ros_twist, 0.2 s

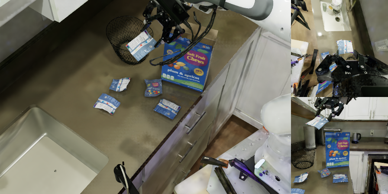R 438 233 323, 18 53 -83, 95 12 28, 63. Camera -263 732 1202, 48 -33 -81, -56 -83 0

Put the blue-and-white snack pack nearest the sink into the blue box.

twist: {linear: {x: 0.030, y: -0.272, z: 0.056}, angular: {x: -0.70, y: -0.24, z: 0.46}}
gripper: {position: 0.026}
